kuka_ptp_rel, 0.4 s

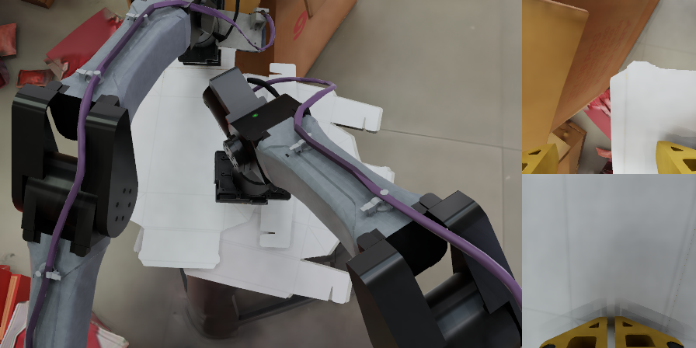R joints 38 126 91 -48 -9 31, 334 58 16, 1 19 -98, 12 -97 -19, 0. L joints -10 146 124 -39 -7 79, 598 147 31, 49 3 -87, -87 -4 -49, 52. Camera 118 7 700, 34 4 -94, 10 -99 0

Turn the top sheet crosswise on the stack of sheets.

R: PTP_REL {A1 0.00, A2 0.02, A3 0.03, A4 -0.03, A5 -0.02, A6 -0.11}
L: PTP_REL {A1 0.04, A2 0.62, A3 -1.17, A4 1.80, A5 0.09, A6 0.14}
